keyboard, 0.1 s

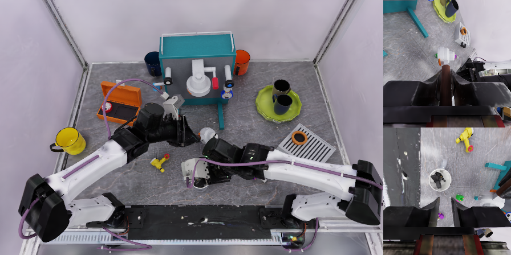R 50 818 289, -49 86 15, -15 -26 95, 32. L -11 756 387, 78 48 40, 62 -61 -48, 22. Camera 952, -2 87 49, 100 2 0

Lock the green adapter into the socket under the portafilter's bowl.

R> d8 f1 w8 k1 j4 z23 L> x22
